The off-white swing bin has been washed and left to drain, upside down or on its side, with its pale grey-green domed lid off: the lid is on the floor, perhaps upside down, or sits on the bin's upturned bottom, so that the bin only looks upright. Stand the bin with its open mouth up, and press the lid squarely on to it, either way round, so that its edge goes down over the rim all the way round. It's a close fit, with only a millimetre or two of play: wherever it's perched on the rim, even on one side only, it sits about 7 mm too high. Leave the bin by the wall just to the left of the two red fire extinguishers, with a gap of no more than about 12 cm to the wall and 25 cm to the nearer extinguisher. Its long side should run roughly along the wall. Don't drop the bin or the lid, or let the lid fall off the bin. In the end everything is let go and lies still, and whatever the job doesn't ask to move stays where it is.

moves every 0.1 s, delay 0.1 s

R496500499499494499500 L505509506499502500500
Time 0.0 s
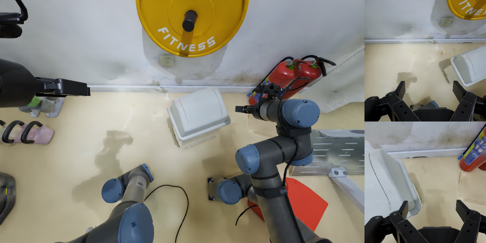C568 R580649328500587549600502496087 L431575302502587548600499499088

R491499498497489498500 L509517513498503501500
R483498497495479496494 L518535524496507501500
R477497496494473494494 L523546530494510501500
R472498496493469494490 L526557531493513500500
R471497495493469494495 L526558527493513500500
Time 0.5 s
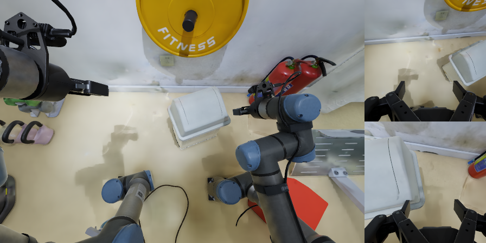C568 R573648327493590542597497523081 L437588311505590543599499489088

R470497495493469494491 L524562521494514499500
R469496494493469494495 L524563516494515499500
R468496495493469494491 L521566509495516497500
R468495495493469494495 L521565504496517497500
R467494495493469494491 L518566498497517495500
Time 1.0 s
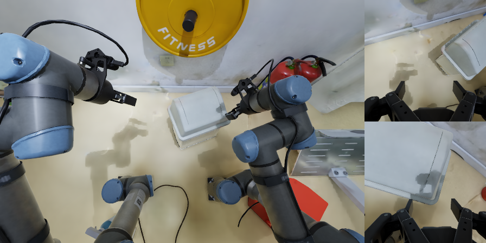C568 R560647324485595526574494567070 L448617319516593532594495467088

R467493494493469494495 L517567495498517494500
R467493494493469494491 L516567491500517493500
R468493495493469494495 L516567491502517492500
R470493495493469494491 L516566490504517492500
R471493495493469494495 L516566491505516491500
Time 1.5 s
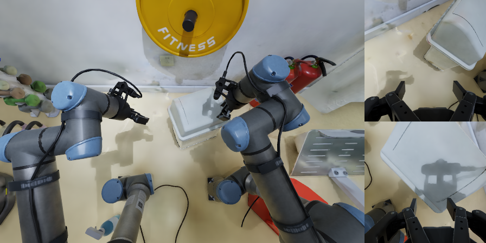C568 R545644321486599508533497594059 L456648316533591524581486443088

R474495495493469494491 L516566492507516491500
R476496496493469494495 L516566494508515491500
R482499497493469494491 L517566495510515491500
R485501497493469494495 L517566496510515491500
R492504498494475495493 L517566498512515490500
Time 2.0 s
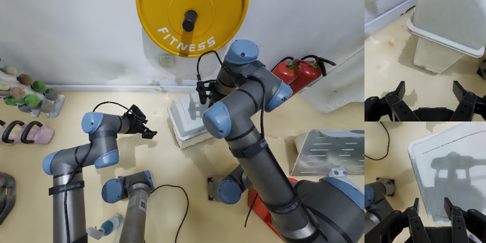C568 R534642319496600492484508598047 L463678313552582524562484423088

R496504498496481496500 L517566499513514491500
R499503500498490498500 L516566500514514491500
R499501500499496499500 L516567499515514492500
L512555499512511493500
L510543499510508495500
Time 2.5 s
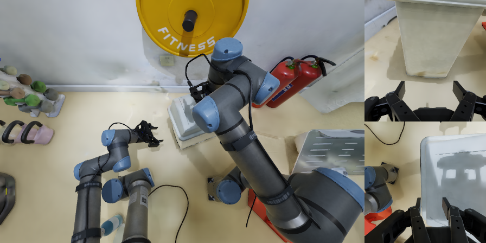C568 R533643318503599486464514592042 L471708312568568527541495409088

L504521500505504497500
L502509500502502499500
hold
hold
hold
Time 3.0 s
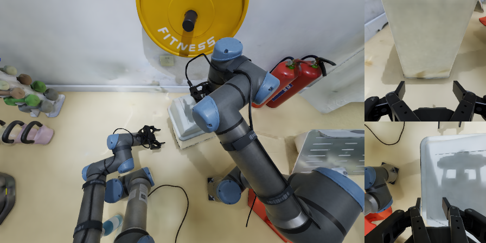C568 R533643318503599486464514592042 L473716312572564527536499407088

hold
R501506499502500500500
R501512498503500501500
R502524495506500502500
R501530494507500503500
R501535494506500502500
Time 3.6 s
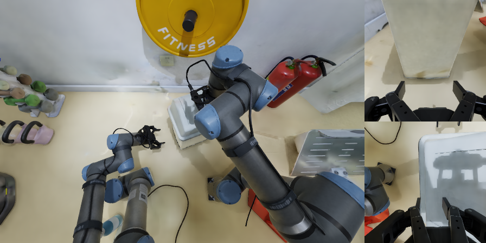C568 R533649318501600491464509593042 L473716312572564527536499407088

R501534496503500501500
R501528498
R500522498
R500515499500499500494
R500514499500499500494
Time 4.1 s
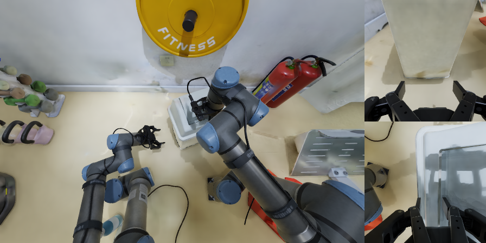C568 R533662316500600495464505593042 L473716312572564527536499407088

R500510500500499500492
R500509499
R500505499
R500504499
R500502500500500500466
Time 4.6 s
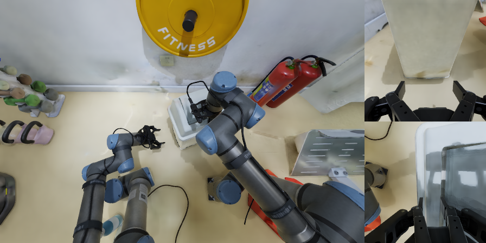C568 R534666316500600495464505593034 L473716312572564527536499407088

R500502500500500500466
R500501500501500500467
R500501500501500500476
R500501500500500500476
R500500500500500500476
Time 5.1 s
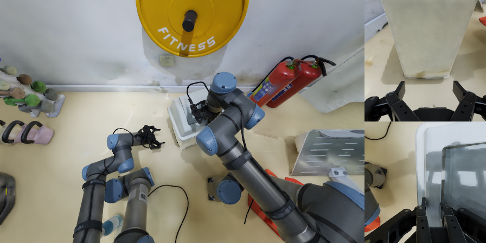C568 R534666316500600495464504593024 L473716312572564527536499407088

hold
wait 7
R500495500
R500489500
R500479500
R499474500
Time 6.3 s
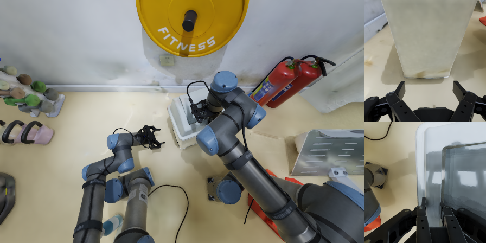C568 R534664316500600495464504593024 L473716312572564527536499407088

R500470500
R501470500
R503471499
R505471499
R505476498
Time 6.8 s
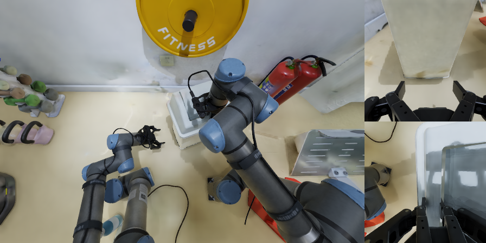C568 R534651315500600495464504593024 L473716312572564527536499407088

R504481499
R502491499
R501496500
hold
hold
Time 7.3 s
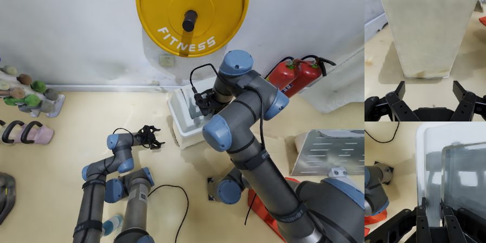C568 R535645315500600495464504593024 L473716312572564527536499407088

R513499499501502502490
R525498498503504505490
R547499494505506509490
R559501491506508511490
R569505486506509511490
R567507484506509511490
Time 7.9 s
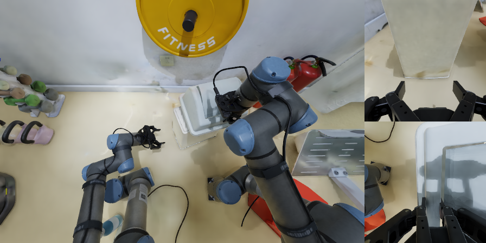C568 R553645313489599502472495596024 L473716312572564527536499407087

R566513482506508510490
R565516481505507509490
R563523480504507508490
R561526480503507507490
R558533480502507507490
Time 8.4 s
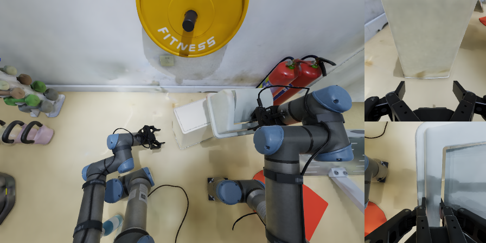C568 R583652305475596511485485598024 L473716312572564527536499407087

R556536481502506506490
R552544483501505504490
R550548485500505503490
R544554488499504501490
R541556490498504501490
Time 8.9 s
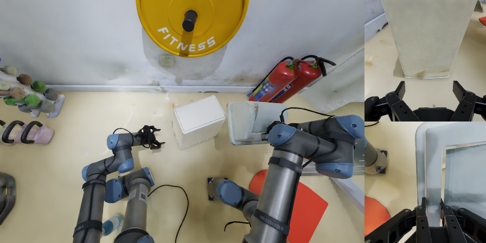C568 R608671297470594515495482598024 L473716312572564527536499407087

R535561494497503498490
R532563496496503498490
R526567499495502495490
R523567501494502495490
R517569504493501492490
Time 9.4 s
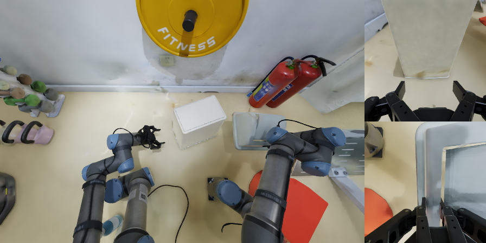C568 R623699295474596512499488599024 L473716312572564527536499407087

R514569505493501491490
R509567506492500488490
R508562505491499488490
R504549504491499489490
R503538502492499490490
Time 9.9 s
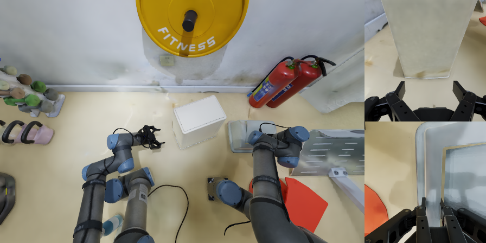C568 R628729297490600500498500600024 L473716312572564527536499407087

R500522502495499493490
R500514501497499495490
R500505500499500498516
R500503500499500499516
R500501500500500500516
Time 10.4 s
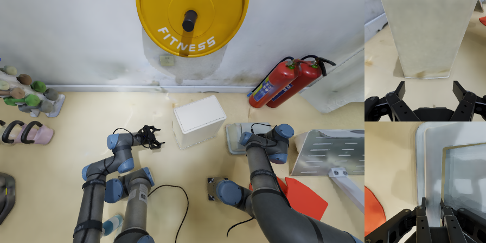C568 R629737297499600493498507600027 L473716312572564527536499407087

R499501500500500500509
hold
hold
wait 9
R499487502500499503500
R498474503500497505500
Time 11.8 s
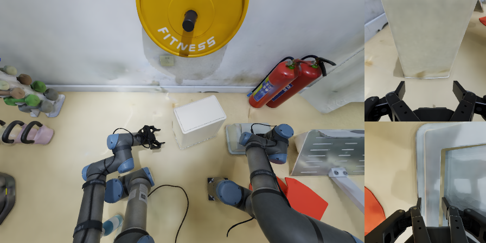C568 R629737297499600493498507600040 L473716312572564527536499407087

R490454512500495510500
R482444518500493513500
R470443529500493515500
R464449534500493514500
R458458540500493513508
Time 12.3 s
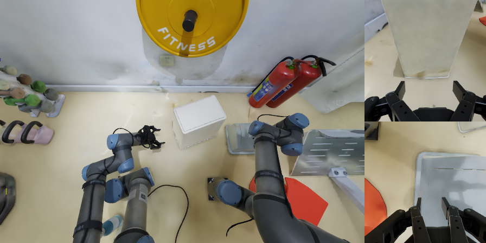C568 R621716305482598492488506599040 L473716312572564527536499407087

R456462542500493513508
R455467543499494512515
R454468545499494512508
R455468546499495511515
R455468546499494511508
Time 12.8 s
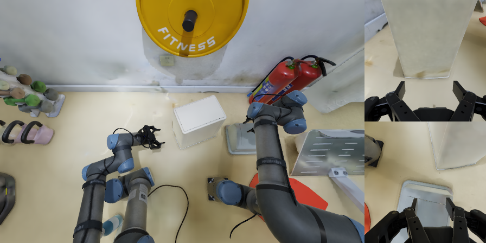C568 R600700324464593488477504597055 L473716312572564527536499407087

R457467546499495511516
R458466546499494511509
R458462544498495511520
R457460542498494512512
R463468528498495511515
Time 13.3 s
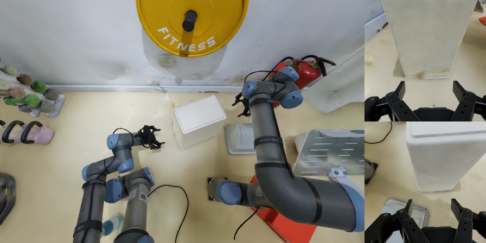C568 R580683344450585482469501595078 L473716312572564527536499407087

R468477515498495510500
R483490503498498505500
R493496502
hold
hold
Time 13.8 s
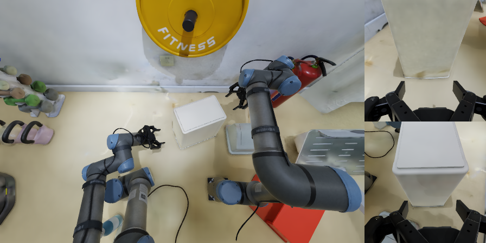C568 R570676349442579478464500593087 L473716312572564527536499407087

hold
L505504502
L511507504
L521513507
L527516509
R496501499 L531521510
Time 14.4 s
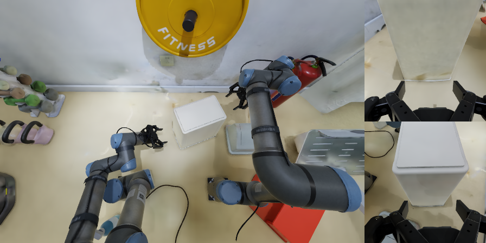C568 R570676349442579478465500593087 L477719314572564527536500407087

R492503497 L531522510
R484506494 L525522508
R480507493 L520521506
R477508492 L514520506
R478507492 L513521505
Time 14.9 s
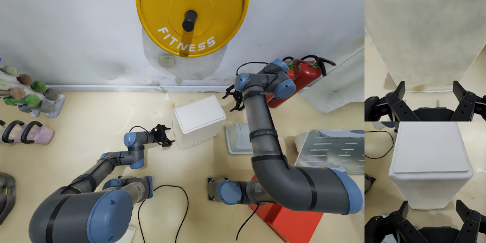C568 R565679348442579478464501593087 L489728318572564527536499407087

R482506493 L510517505
R486504495 L508514503
R485494494 L502506502501500498500
R482485492 L498501500502500496500
R476477487500502500500 L494496500503502494500
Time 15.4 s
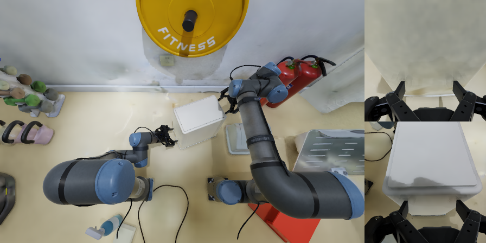C568 R557680345442579478464500593087 L493734320572563527536499407087

R473475484500504500500 L493495501503504494500
R467472480500506500500 L490492503503507493500
R464471478500508500500 L488488504503508492500
R464474478500509500500 L486486505503509492500
R466477480500509500500 L486487506502508492500
